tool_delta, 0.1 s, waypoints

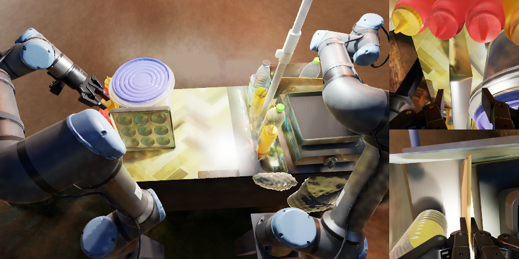R 629 835 759, 0 100 0, -4 0 -100, 5. L -366 706 543, 51 84 -18, -3 22 97, 47. Camera 984, -2 86 51, 100 2 0

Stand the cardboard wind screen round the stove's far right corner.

R500500500499500500519 L501500501500500500501
